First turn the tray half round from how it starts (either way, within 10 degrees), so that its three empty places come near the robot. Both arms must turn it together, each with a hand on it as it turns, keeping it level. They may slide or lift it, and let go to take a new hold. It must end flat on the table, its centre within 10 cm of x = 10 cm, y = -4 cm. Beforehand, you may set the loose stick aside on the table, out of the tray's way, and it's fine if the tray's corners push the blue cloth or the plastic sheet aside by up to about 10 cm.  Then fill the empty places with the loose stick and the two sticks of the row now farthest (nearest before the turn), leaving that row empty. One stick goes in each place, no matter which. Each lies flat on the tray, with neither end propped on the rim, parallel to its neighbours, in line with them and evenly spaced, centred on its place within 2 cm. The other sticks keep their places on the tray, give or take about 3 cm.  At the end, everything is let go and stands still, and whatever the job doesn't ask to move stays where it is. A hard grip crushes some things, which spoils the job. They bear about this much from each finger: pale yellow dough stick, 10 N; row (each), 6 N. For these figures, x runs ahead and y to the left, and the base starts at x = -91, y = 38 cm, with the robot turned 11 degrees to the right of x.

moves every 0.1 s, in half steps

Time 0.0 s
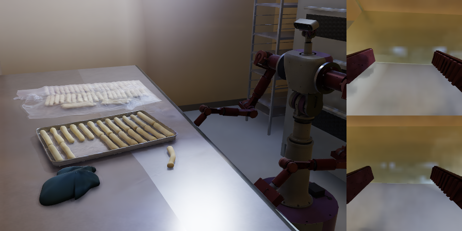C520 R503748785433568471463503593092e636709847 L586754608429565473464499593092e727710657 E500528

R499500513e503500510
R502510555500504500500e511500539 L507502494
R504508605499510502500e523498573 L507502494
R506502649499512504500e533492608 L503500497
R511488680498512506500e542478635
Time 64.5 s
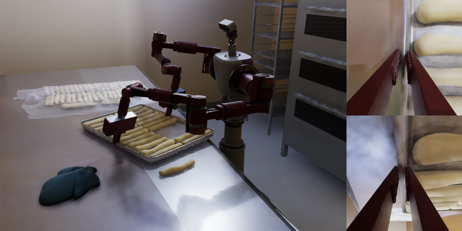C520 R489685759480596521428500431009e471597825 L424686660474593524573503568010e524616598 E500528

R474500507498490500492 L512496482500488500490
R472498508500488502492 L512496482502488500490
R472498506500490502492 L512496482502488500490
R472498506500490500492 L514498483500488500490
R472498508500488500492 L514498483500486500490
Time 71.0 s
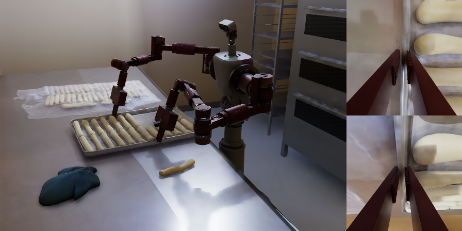C520 R406685758475596487543499410009e470605847 L479686666469593481459504591010e528626593 E500528

R471496492502488502492 L511500523500486502490
R472496490500488502492 L510498521500486500490
R470496489500488502492 L510498521500486500490
R481496494500492502492 L506498511500492502490
R493506496 L502508502e501524506
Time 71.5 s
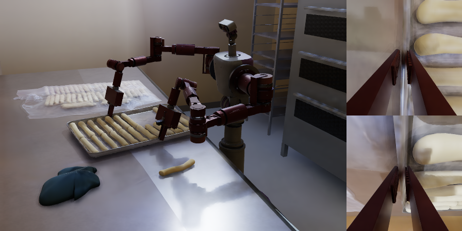C520 R400685756476596485551499414009e469607843 L481686671470593479451504587010e523627600 E500528

R496518499 L500518498e503534503
R496514499 L500516498
R496504501502500502516 L500508498500498500515
R496498499500500502516 L500502498500496500515
R498498500500502500506 L500500498502494500505
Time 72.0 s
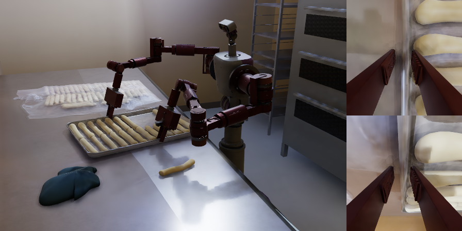C520 R399687756475595485552500415025e469608843 L480687670469593478453505588024e524631600 E500528

hold
L500500498502494502500
L502500498500494502500
R498486500 L502488498
R500474500 L500474500
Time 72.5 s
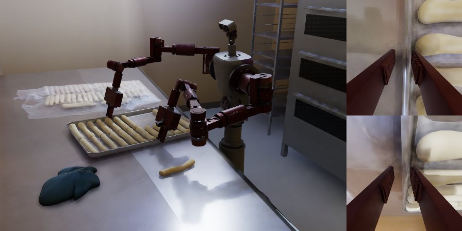C520 R399686757474596485551500414025e469607843 L481686670470593478452505587024e524631600 E500528

R500470500 L500472500
R498470500 L498470500e499502504
R498480500 L500482500e501512504
R500478500e502478498 L500480500502498500511
R500472500e504476499 L500474498500498500511
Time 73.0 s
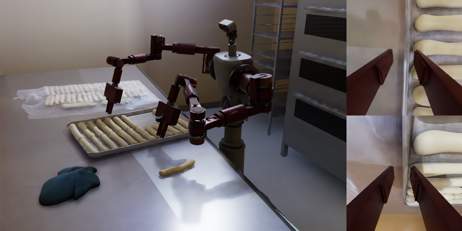C520 R399679757474595485551500414025e470604843 L481680670470593478451505587033e523630601 E500528

R498468500 L500470500
R498482500 L500482500
R498494500 L500496500e502510500
Le502512500
hold
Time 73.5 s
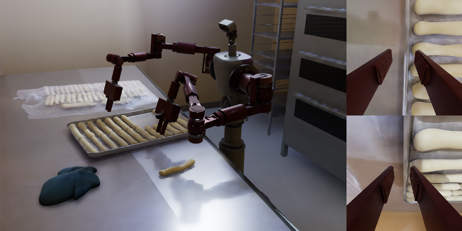C520 R399676757474595485551501414025e470602843 L480677670469592478451505587035e523629601 E500528

hold
hold
L499500485e506494489
L497502448495500497500e520472463
L499504402488500489500e538446437
L505504362487496485500e559428415
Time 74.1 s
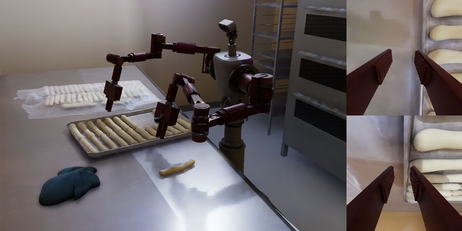C520 R399676757474595485551501414025e470602843 L481678656475593473452513587035e529622592 E500528

L518504332490492481500e587418400
L535502321498488479500e611418395
L552500325509482479500e633428398
L566502346518480481500e642446412
L570504376525480487500e645466427
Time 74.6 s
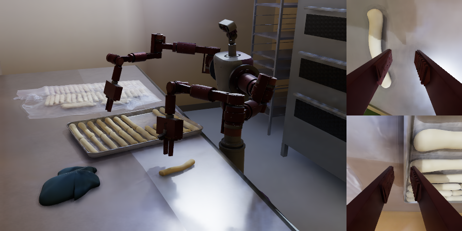C520 R399676757474595485551501414025e470602843 L494681613497597478446517582035e559605567 E500528

L566506412530482492500e637486444
L555506442531486497500e620500458
L542508466527488500500e592506473
L524504485516492501500e556506486
L508498493506498501500e524504495
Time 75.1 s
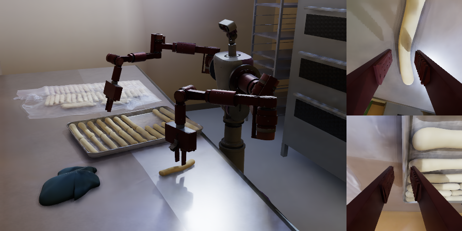C520 R399676756474595485551501414025e470602842 L506683601501600499437501578035e584604558 E500528

hold
hold
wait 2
R500492500 L497510497500502502500
R502484498 L491522496500506500500
R500488500 L495514497
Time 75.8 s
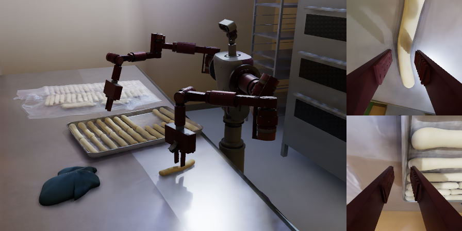C520 R399675756474595485551501414025e470601842 L505685601500600500439500580035e584605558 E500528

R500486500 L500516500
R500480500 L500524500
R500476500 L500526498e502522498
R500474500 L500526500e502524498
R498480500 L502522500
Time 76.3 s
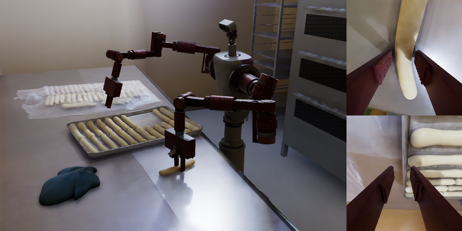C520 R399670756474595485551501414025e470599842 L505691601501600500440501580035e584608558 E500528

R500492500 L502508500500500500495
L500500500500500502495
L500500500500500502495
L500500500500500500495
L500498500500498500495
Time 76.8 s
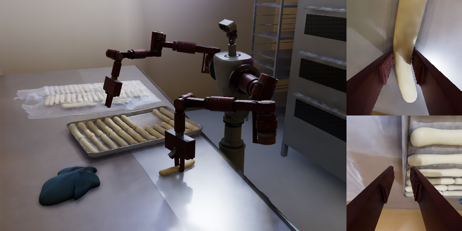C520 R399670756474595485551501414025e470599842 L505692601500600500440500580027e584609558 E500528

L500498500500500500495
L500498500500500500495
L500500500
R498490500 L498488500500500500509
R500482500 L500474500
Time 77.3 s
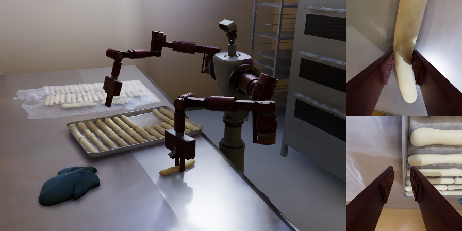C520 R399669756474595485551501414025e470598842 L505691601501600500440501580025e584609558 E500528

R500480500 L500470500
R500480500 L498470500
R500482500 L498470500
R500484500 L500478500e502508500
R500484500 L500478500e500510500
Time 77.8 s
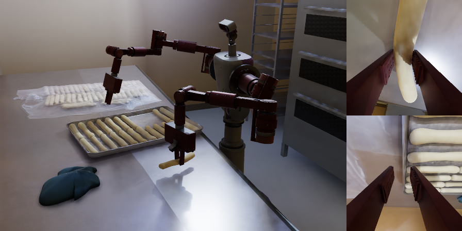C520 R399665756474595485551501414025e471596842 L504683601500600500440500580026e584608558 E500528

R500482500 L500474500
R498480500 L500472500
R498480500 L500472500
R500480500 L500470500
R500484500 L500476500
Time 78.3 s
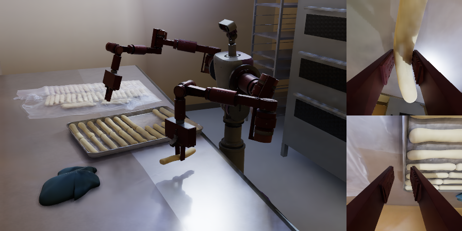C520 R399660756474595485551501414025e471594841 L505677600501600500439501580026e584607558 E500528

R500492500 L500488500
L500496500e498508500
L500500500e498510500
hold
hold
